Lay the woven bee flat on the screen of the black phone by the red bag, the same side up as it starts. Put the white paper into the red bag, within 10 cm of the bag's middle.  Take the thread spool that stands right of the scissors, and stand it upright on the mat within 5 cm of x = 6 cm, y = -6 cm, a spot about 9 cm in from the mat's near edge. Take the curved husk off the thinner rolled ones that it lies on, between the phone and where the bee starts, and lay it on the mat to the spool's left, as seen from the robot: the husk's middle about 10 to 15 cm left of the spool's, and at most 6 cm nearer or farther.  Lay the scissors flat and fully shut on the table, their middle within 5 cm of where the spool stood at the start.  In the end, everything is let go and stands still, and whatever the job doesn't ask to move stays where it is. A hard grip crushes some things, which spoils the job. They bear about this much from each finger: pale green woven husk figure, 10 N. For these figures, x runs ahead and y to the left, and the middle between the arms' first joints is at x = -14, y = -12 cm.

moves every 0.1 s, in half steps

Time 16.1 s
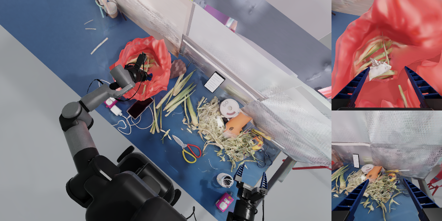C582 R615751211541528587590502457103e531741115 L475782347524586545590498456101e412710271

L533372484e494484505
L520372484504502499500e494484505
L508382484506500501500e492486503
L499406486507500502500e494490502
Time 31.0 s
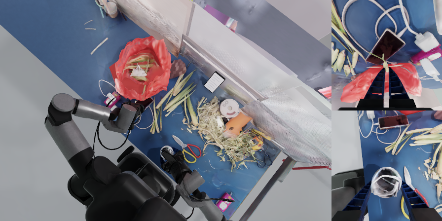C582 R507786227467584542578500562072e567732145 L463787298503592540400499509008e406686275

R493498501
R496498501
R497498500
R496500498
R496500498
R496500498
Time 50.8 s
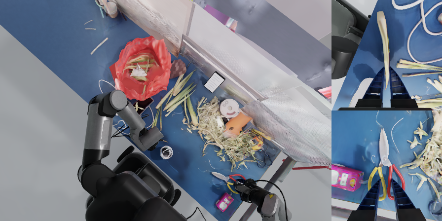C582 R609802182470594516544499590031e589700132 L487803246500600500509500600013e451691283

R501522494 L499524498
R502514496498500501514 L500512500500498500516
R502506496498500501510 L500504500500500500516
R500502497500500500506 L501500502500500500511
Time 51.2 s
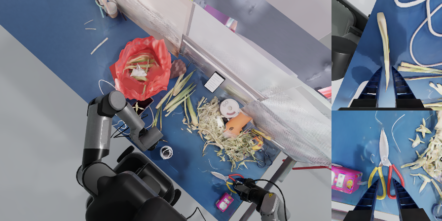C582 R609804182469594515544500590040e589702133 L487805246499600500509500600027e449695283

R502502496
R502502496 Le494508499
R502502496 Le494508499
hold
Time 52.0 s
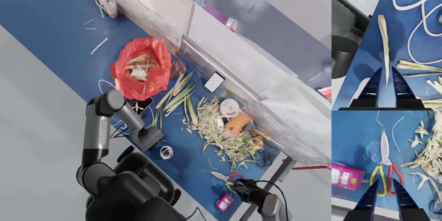C582 R609801181470594515544500590040e589699131 L487801246499600500509500600027e447693283

R500472503 L500472500e473506501
R501468502 L500472497
R501468502 L502472499
R501468502 L501470502
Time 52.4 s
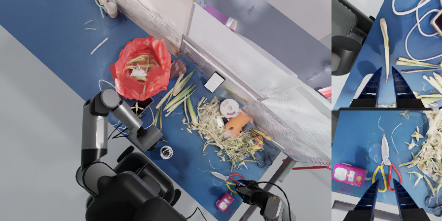C582 R610795181469594515544500590040e590696129 L486796246499600499508501600027e444692284

R500476503 L501476502
R500476503500500500540 L504476502500500500540
R500472500500500500540 L503472500500500500540
R501476502500500500540 L502478503502500499540
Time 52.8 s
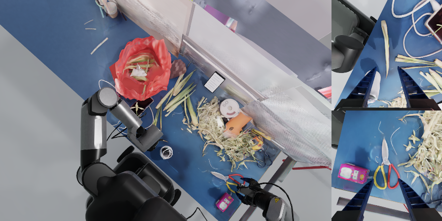C582 R610790181470594515544500590079e590693128 L487791246499600500508501600067e444689284

R501488502500500500529 L501490502500500500540
R500496503500500500516 L500498500500500500529
R500498503500500500506 L501498502500502500512
hold
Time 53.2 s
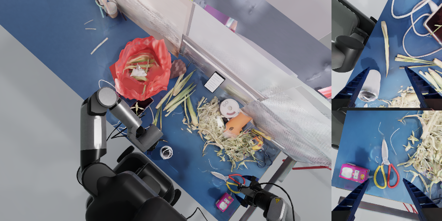C582 R610789181470594515545500589101e590693127 L487790246499600499508501600101e443688284

hold
hold
hold
hold
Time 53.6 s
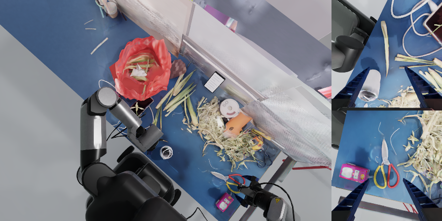C582 R610789181470594515545500590101e590693127 L487790246499600499509501600101e443688284

hold
hold
hold
hold
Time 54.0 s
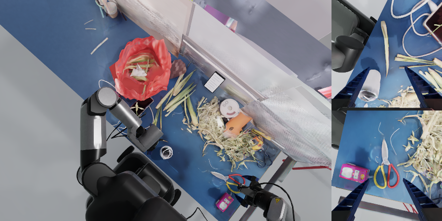C582 R610789181470594515545500590101e590693128 L487790246499600499509501600101e443688284

hold
hold
hold
hold
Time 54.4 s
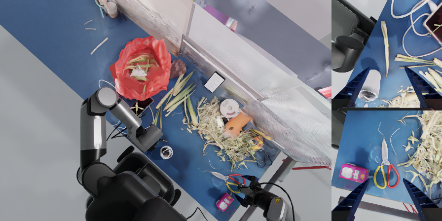C582 R610789181470594515544500590101e590693128 L487790246499600499509501600101e443688284

hold
hold
hold
hold
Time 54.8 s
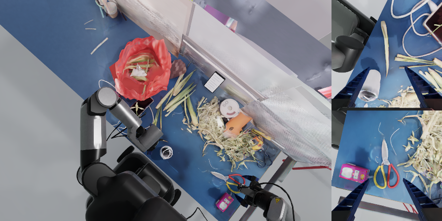C582 R610789181470594515544500590101e590693128 L487790246499600499509501600101e443688284

done
